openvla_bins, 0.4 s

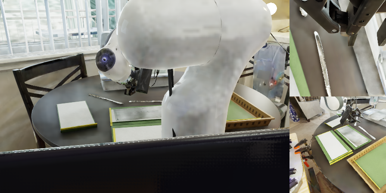R -32 -58 1138, 26 16 95, 21 -97 11, 36. Camera 433, 0 -94 -34

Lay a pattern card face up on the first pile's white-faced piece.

131 123 158 142 110 104 105
